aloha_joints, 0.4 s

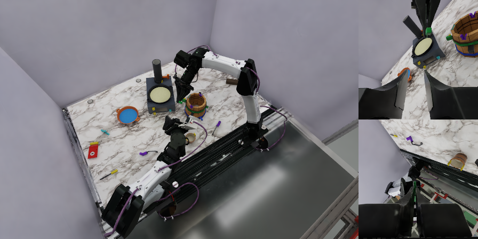R joints 26 117 113 -72 -44 49, 306 4 216, -17 71 -69, -36 -69 -63, 3. L joints -67 51 18 34 -38 40, 228 92 211, 87 -48 1, -37 -68 -63, 34. Camera -183 311 940, 45 -29 -85, -54 -84 0
[-1.168, 0.893, 0.311, 0.598, -0.656, 0.697, 0.41, 0.461, 2.034, 1.964, -1.263, -0.771, 0.853, 0.04]

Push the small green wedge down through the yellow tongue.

[-1.184, 1.098, 0.267, 1.040, -0.541, 0.812, 0.41, 0.465, 2.031, 1.966, -1.263, -0.786, 0.856, 0.00]
